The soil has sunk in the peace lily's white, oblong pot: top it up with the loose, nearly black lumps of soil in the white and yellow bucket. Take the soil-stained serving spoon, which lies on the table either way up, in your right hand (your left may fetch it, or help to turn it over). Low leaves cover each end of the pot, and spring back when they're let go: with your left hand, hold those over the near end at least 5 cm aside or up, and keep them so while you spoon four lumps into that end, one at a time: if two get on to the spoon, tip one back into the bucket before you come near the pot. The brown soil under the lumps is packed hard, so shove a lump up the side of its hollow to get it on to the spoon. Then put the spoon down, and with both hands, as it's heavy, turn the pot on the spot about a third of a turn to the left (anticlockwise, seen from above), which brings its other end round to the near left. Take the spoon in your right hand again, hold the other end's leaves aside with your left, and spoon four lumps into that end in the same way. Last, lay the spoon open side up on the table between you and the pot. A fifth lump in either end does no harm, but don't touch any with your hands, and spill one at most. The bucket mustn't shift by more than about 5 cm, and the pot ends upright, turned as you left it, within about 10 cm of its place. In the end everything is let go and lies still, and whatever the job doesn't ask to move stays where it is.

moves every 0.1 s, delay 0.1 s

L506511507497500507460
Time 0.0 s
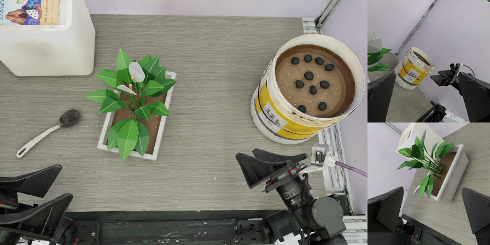C572 R545685301453504588562573529089 L449654279553461575545437436089

L512522514493500515460
L516533521490501521460
L518539525487501526485
L515540523487503526489
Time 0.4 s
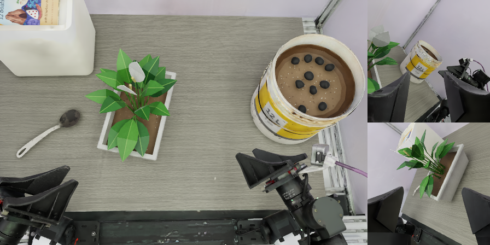C572 R545685301453504588562573529089 L452660284556473579552438442043

L510537520489503526500
L505536518489505526500
L502536519489506526500
L496535521489505526500
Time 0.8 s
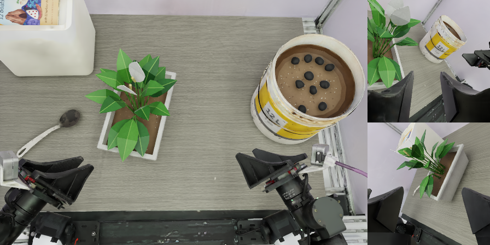C572 R545685301453504588562573529089 L454673293558500582568443453036

L498535517489510525500
L500524508493510519500
L492521510495508518500
L488521513495507518500
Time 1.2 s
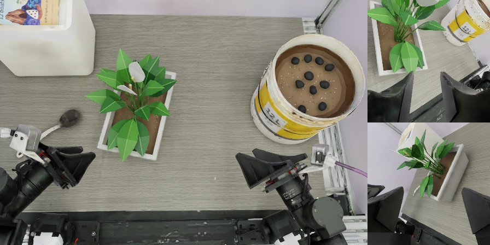C572 R545685301453504588562573529089 L452685301558526577577452458036

L488514511497506516500
L486518514495507517500
L483521514494509518500
L484515512497508515500
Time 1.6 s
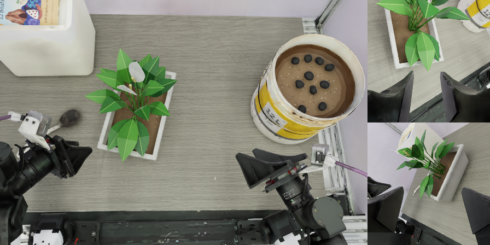C572 R545685301453504588562573529089 L447693306555542572583460460036

L480518513496509516500
L479521511495511517500
L481514508497510515500
L479516510496511515500
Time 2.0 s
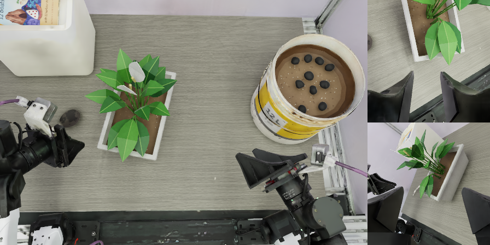C572 R545685301453504588562573529089 L441701311550557565586470460036

L476519510495512516500
L477516509496510514500
L474517510495511515500
L472520509494512516500
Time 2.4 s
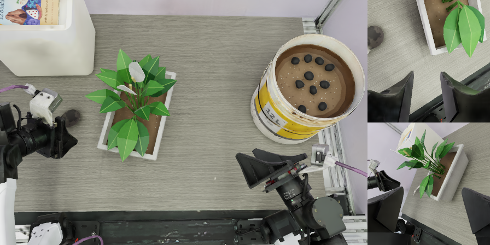C572 R545685301453504588562573529089 L434709315548569554586476454036

L475515508495510514500
L473519509493511514500
L472522508492512514500
L476517507493511512500
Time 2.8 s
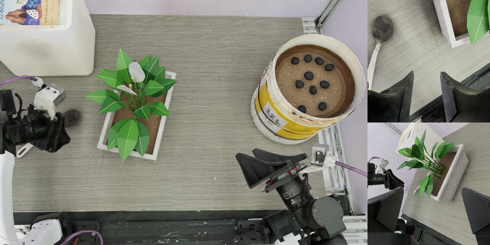C572 R545685301453504588562573529089 L428717319543580542584482448036

L474521508492511513500
L473521509491512514500
L477515508493510512500
L476520509491511513500
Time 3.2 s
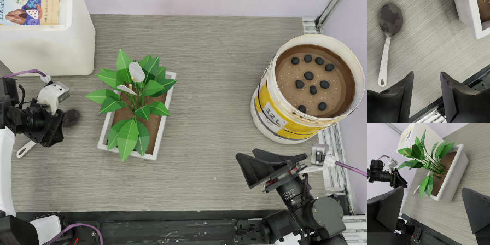C572 R545685301453504588562573529089 L421726322537588529580485442036

L475523509490512515500
L480516508492510512500
L480520510491511514500
L480521512490512516500
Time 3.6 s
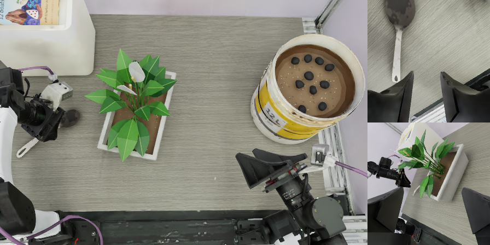C572 R545685301453504588562573529089 L414734325528595516576488437036

L484514513494511513500
L484517514493510514500
L484515512494509513500
L485513515495509514500
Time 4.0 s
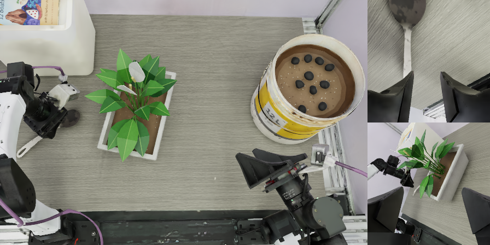C572 R545685301453504588562573529089 L409742329517598504571491431036

L490509512496507510500
L491506511497506510500
L492503510499505509500
L493503511499505509500
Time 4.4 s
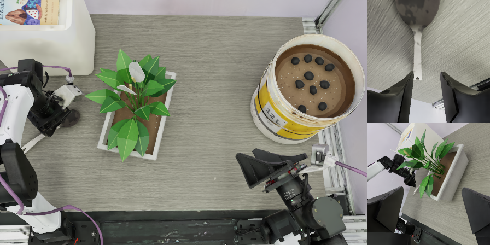C572 R545685301453504588562573529089 L406747332507600498568494427036

L494504510499505507500
L495503509498504507500
L495502509499504506500
L495501509499504506500
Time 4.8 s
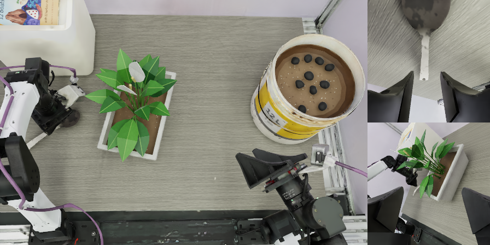C572 R545685301453504588562573529089 L405749334499600496566497425036

L496501508499504506500
L497499506499503504500
L498497505500502503500
L499495503
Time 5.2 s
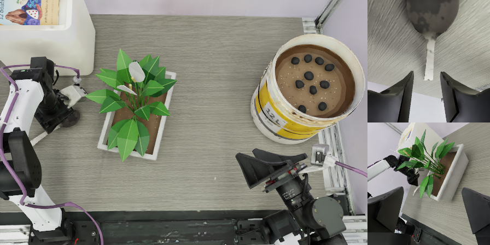C572 R545685301453504588562573529089 L404751335495600495564499423036

L499494503
L500494503
L500494502
L501495501
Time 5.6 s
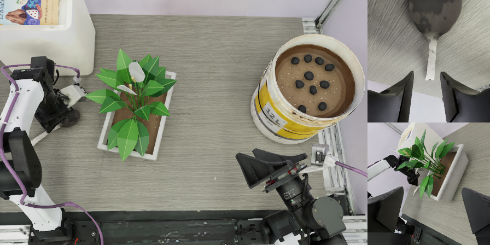C572 R545685301453504588562573529089 L404751336494600496564501423036

L501497499
L501498497
L500499497
L500499497
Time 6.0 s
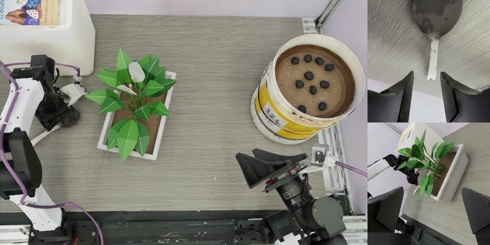C572 R545685301453504588562573529089 L404750337494600496563501423036

L500500498
hold
hold
hold
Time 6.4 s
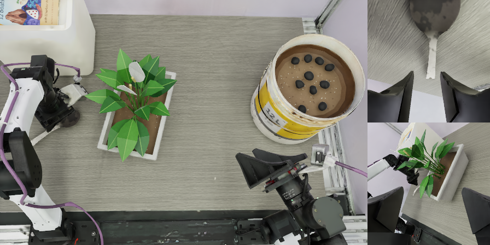C572 R545685301453504588562573529089 L404750336494600495563500422036

hold
L502507500
L505514499500501499500
L506520499
L506524498
L505524498
L504519499
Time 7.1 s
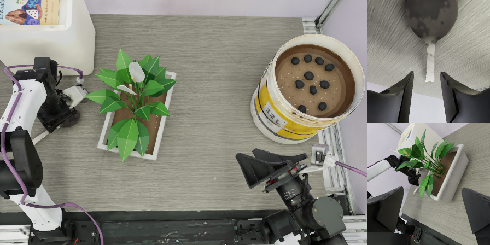C572 R545685301453504588562573529089 L405753336493600495562500422036

L503517500
L503516499
L503518499
L503519497
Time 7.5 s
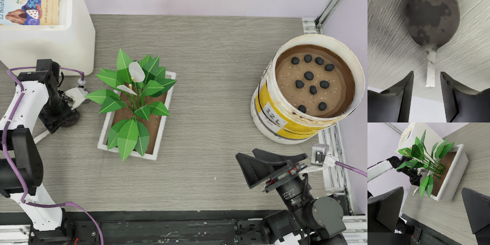C572 R545685301453504588562573529089 L405756336493600496562501421036

L503519498
L503516497
L503513498
L503511497
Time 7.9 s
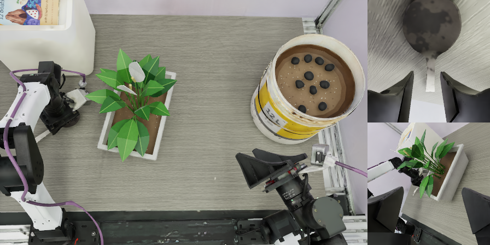C572 R545685301453504588562573529089 L406758336493600496562501421036

L503510497
L502510496
L502509496
L502508496
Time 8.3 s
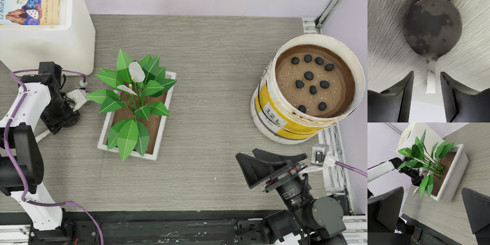C572 R545685301453504588562573529089 L406759336493600496562501421036

L502505498
L502502500
hold
hold
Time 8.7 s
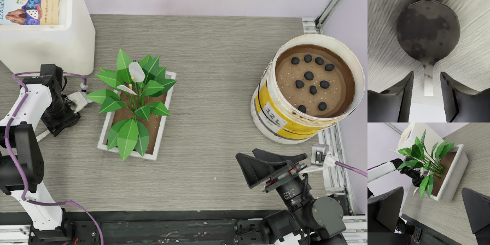C572 R545685301453504588562573529089 L406761335493600495562500421036

L501499500500500500464
L501499500500500500464
L500499500500500500476
L500499500500500500490
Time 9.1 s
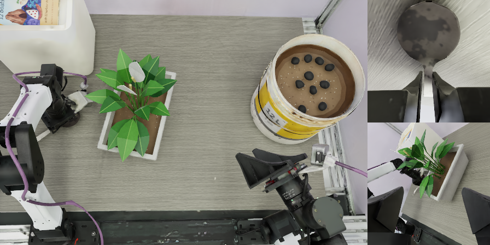C572 R545685301453504588562573529089 L406761336494600495562500422011

L500499500500500500490
L500499500500500500490
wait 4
L501486497499500500490
L502473495
R492499502503498495500 L509464491499492496490
R484499503505496489500 L515456491501485492490
R477498504508494484460 L519452490503478489490
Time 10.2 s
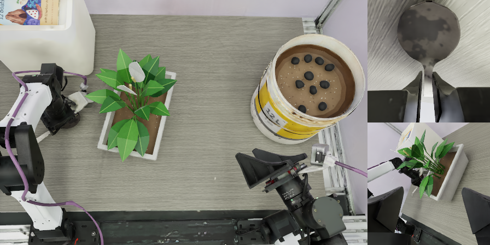C572 R544686300451505587562572530089 L407758334495600492564497423011

R477494507511497481460 L521452486503476488490
R481488508515501482467 L522455482503475487490
R482481505517501483494 L522457480502474487490
R483477502518502484500 L521457479502473487490
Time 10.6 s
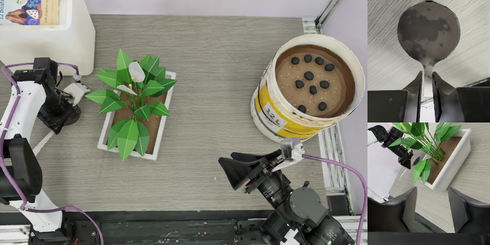C572 R533691299441514580570558542048 L414747330507600495577491437011

R484475502518503485500 L520458479502472487490
R483476499518502485500 L520459479503472486490
R483479497517502485500 L520460479503472486490
R483480495517502485500 L522462477503472486490
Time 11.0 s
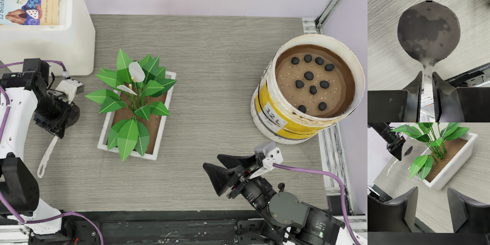C572 R523689296438515577576535554046 L421735324520598501590482460011

R482480493516502485500 L525466474501472486490
R482480492516502485500 L529469471499472485490
R482480492516502486500 L531470471499472485490
R483482491516502486500 L534471472499472485490
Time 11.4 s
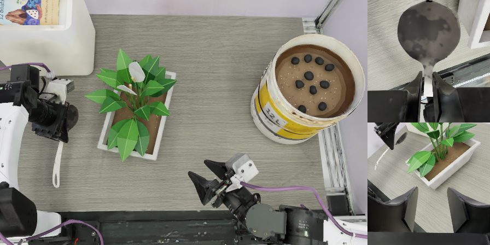C572 R515688292437517576578515561046 L427727318528595509594474480011

R483483490515501487500 L536472472499472485490
R490483494512502491500 L529479480499479488490
R491484494511502492500 L530481480498480488490
R491484493511501492500 L532482480498480488490
